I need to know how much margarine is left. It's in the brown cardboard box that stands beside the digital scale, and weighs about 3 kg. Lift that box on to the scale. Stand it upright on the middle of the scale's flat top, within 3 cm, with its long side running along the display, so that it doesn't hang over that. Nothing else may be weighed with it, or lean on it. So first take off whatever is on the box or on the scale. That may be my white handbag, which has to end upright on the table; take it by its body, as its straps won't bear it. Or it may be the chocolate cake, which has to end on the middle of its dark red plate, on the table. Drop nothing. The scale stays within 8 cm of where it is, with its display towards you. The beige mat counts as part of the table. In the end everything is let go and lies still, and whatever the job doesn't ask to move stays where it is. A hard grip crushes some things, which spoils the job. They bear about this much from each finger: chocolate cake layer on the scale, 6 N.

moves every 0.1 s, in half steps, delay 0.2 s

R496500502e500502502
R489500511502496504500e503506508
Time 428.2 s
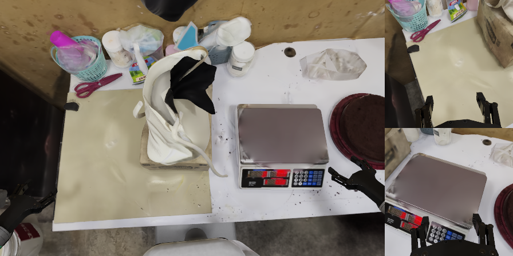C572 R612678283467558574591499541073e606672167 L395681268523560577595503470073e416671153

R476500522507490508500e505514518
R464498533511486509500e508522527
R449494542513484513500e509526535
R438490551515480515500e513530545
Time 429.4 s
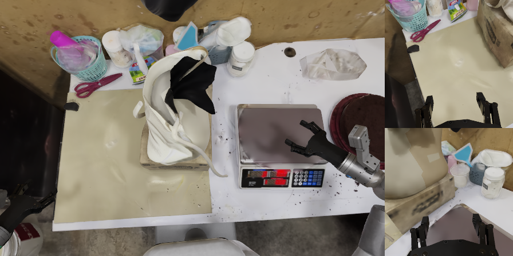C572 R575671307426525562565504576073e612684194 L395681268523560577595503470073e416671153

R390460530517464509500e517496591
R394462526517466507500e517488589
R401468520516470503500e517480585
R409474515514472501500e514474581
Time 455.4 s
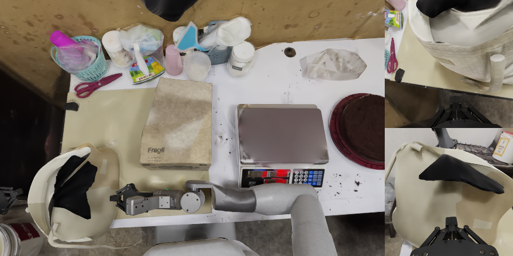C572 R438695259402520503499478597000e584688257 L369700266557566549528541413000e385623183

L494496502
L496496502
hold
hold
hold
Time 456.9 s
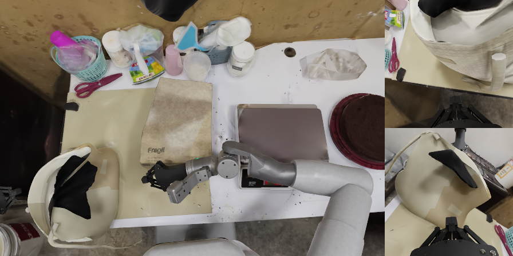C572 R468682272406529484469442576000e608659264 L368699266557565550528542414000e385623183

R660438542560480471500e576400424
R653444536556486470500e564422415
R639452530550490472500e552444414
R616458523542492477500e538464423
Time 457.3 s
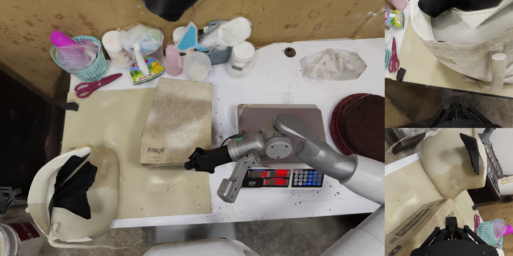C572 R501671280417554484445427539000e625637253 L368699266557565550528542414000e385623183

R590470517531496482500e525480440
R553482510519500489500e515490463
R520492504508500495500e505496484
R504498500
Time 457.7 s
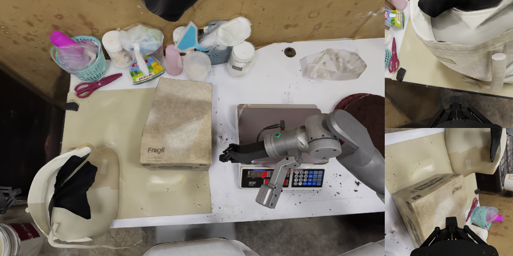C572 R522664284427569496432429517000e632630239 L368699266557565550528542414000e385623183

hold
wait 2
R501508508490506503500e498504504
R498528524463524509500e497512512
R499564544427546512500e492524523
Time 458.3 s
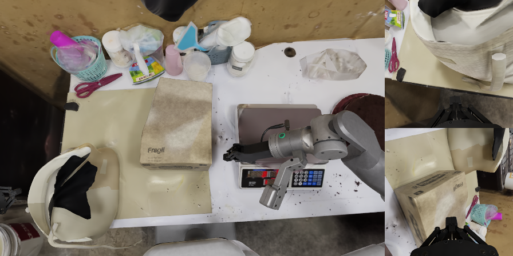C572 R524663284428569497431429517000e632630238 L368699266557565550528542414000e385623183

R510610557398564510500e488536531
R524654554382574505500e486550531
R537684535377574497500e484558525
R543690511385564493500e483558519
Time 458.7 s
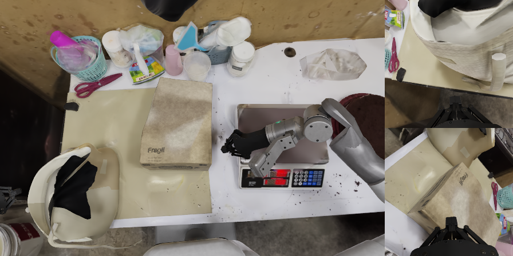C572 R524677293420559489453451573000e631635242 L368699266557565550528542414000e385623183

R541664489407550491500e487550513
R529610482441530492500e492534505
R513548489476512496500e496516502
R502512496494502498500
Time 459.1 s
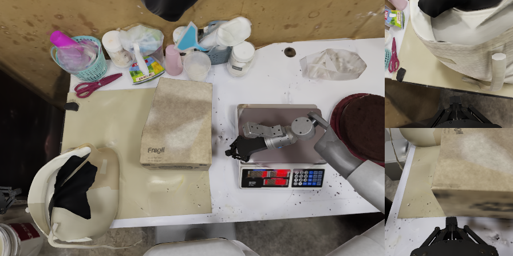C572 R531710295416552483491517598000e628645246 L368699266557565550528542414000e385623183

hold
hold
hold
hold
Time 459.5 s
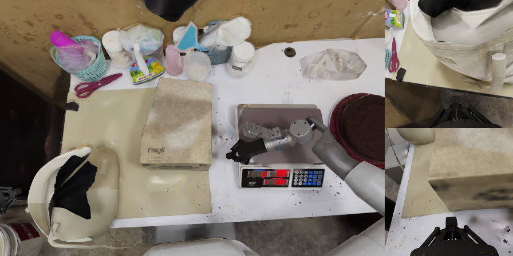C572 R532713294416552482494524597000e628646246 L368699266557565550528542414000e384624184

L506504520500502502500e496508506
L519508571502508502500e484532533
L543504639506516504500e475556572
L562488684508520505500e476568602
L575466697510518505500e485562614
L571452673512514505500e494546603
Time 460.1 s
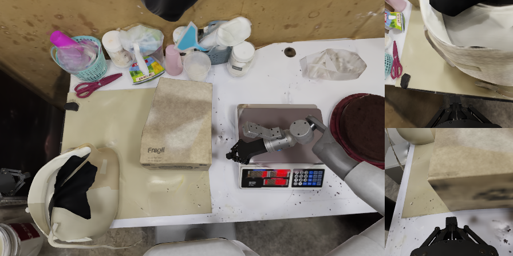C572 R532713294416552482494524597000e628646246 L373701284558567546521543412000e382630193

L553458616510508503500e501526570
L524478548506502502500e502510528
L505496510
hold
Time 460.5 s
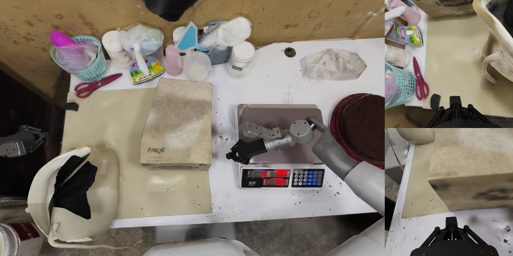C572 R532713294416552482494524597000e628646246 L384694312559566546513549414000e380639210

hold
hold
L517508507496504500500e501504512
L556526524490512503500e503510534
L612546546485520507500e509514564
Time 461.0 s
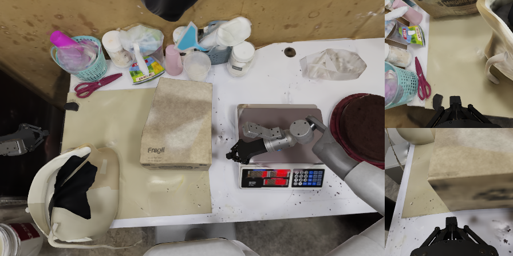C572 R532713294416552482494524597000e628646246 L385694313559566546512549414000e380639211

L659556560481530515500e517512589
L689550564482538525500e526502610
L695538561487540537500e539486621
L685522554496542548500e551468620
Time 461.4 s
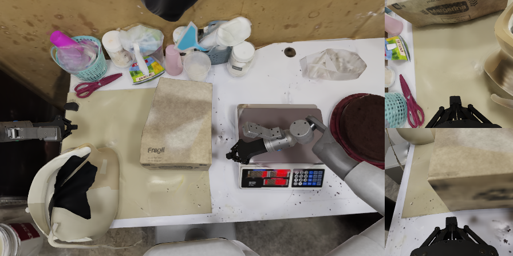C572 R532713294416552482494524597000e628646246 L407704322558576529495538408000e383640224

L660506548506540556500e561454614
L630492544514536557500e566444597
L597482537518530553500e564442577
L566478529517522541500e552448554
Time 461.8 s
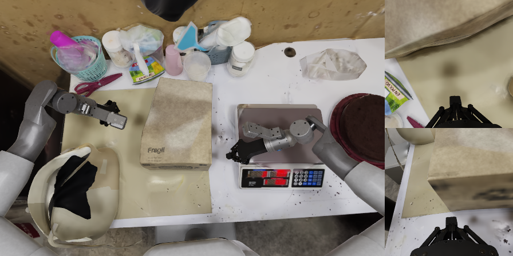C572 R532713294416552482494524597000e628646246 L441709333532593515460528413000e393635246

L537484517512514525500e535466531
L513492507505506512500e515486513
hold
hold
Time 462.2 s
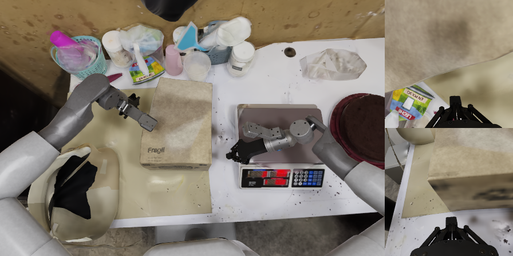C572 R532713294416552482494524597000e628646246 L453706338511597522442524422000e402627257

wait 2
R488502501 L508508501
R476504502 L516514501
R470504502 L520520498
R470502502 L520522496
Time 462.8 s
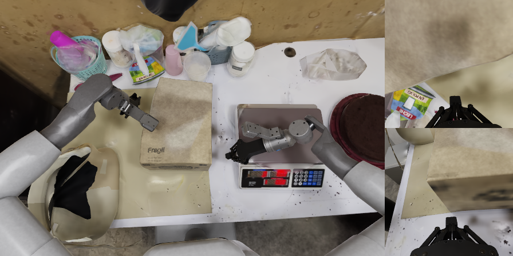C572 R531714295416552482494524597000e627647247 L454706338510597522442524422000e403626258

R468502502 L520524496e515490511
R476500502 L516518497e513486509
R478500500 L512506497
R478500500 L518502497
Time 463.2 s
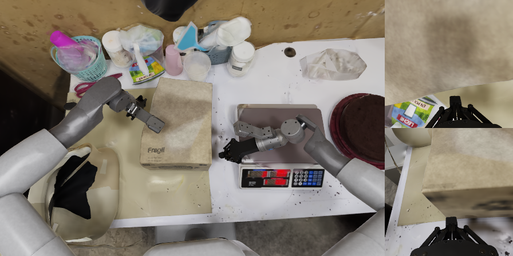C572 R525715295416552482494524597000e625648249 L458710338511597522442524422000e405626260

R480498500 L520502494
R486498499 L516500495
R488498501 L512500497
R488498501 L512500497e508486503
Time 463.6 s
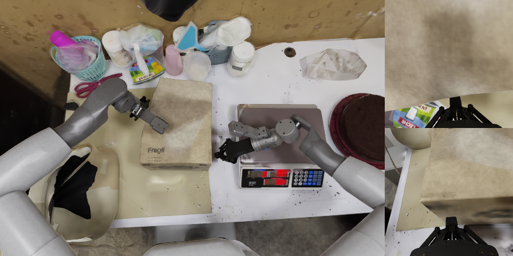C572 R522715295416552482494524597000e624649251 L460711338510597522442524422000e406625261

R488498495500504502500 L514500497e508484503
R485496489498506502500 L514500499500506498500
R483498481494508500500 L516500501500510498500
R476496474494508502500 L518500505502512500500
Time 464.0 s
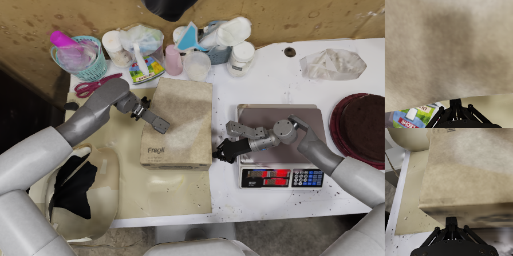C572 R520715296416551483496524597000e624649251 L461711337509597522442523422000e408624261

R474496472496506504500 L520500504502510500500
R469494468494506504500 L522498502500512498500
R465492467492508505500 L524498504500516498500
R461490465490508507500 L527498506500516498500e517488509
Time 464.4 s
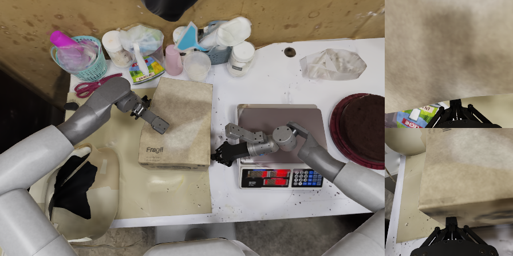C572 R518715294415552489504527596000e626649249 L461711339509597522438523425000e409623262

R466490471492506507500 L530498504500514496500e517488509
R466490473494508506500 L530498502500516496500
R464488475492510507500 L532498504500518496500
R462488473492510507500 L535498505502518498500
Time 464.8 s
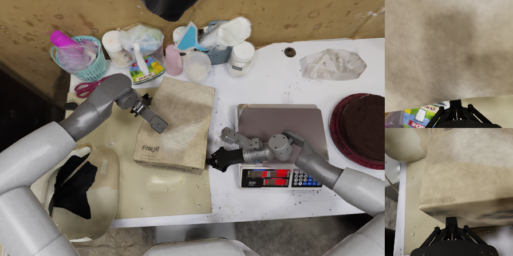C572 R514716290414550493511532594000e626650247 L461711341509597522432522430000e411622263

R460488475492510507500 L534498503502518498500
R466488479494510506500 L534498499500516496500
R467488483494510506500 L534500501498516496500
R463486483494512506500 L536500503500516496500
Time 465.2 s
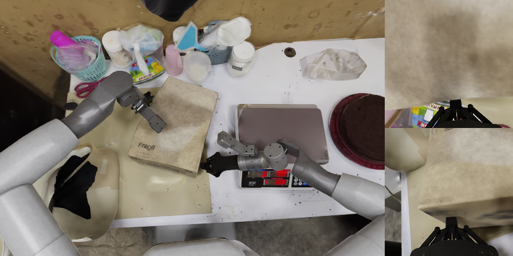C572 R508716286412548498519537591000e627651245 L462711344509597523426522437000e412622265

R461486483494512506500 L538500503500518496500
R459486483494510506500 L538500501500518496500
R465486487494508506500 L538500497500516496500
R465486491494510506500 L538502497500516496500
